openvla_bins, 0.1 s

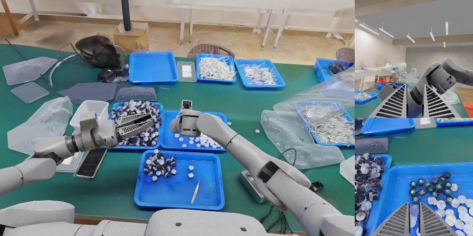R 10 39 1140, -10 7 99, 99 8 10, 17. L -100 7 843, 95 -31 9, 27 61 -75, 28. Camera 852, 4 -75 -66

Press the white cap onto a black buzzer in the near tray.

128 128 129 128 129 126 2 128 128 128 128 128 128 61
